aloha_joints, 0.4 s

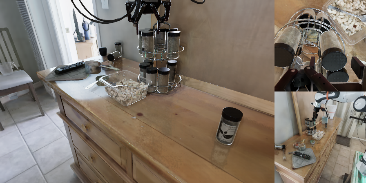R joints -23 28 10 -73 7 109 -62, 718 -151 236, 17 16 -97, -73 69 -1, 66. Camera 283 -586 332, 58 66 -48, 75 -66 -2
[-0.406, 0.491, 0.180, -1.283, 0.126, 1.897, -1.087, 0.76]

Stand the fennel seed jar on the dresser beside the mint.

[-0.410, 0.466, 0.181, -1.345, 0.129, 1.954, -1.104, 0.71]
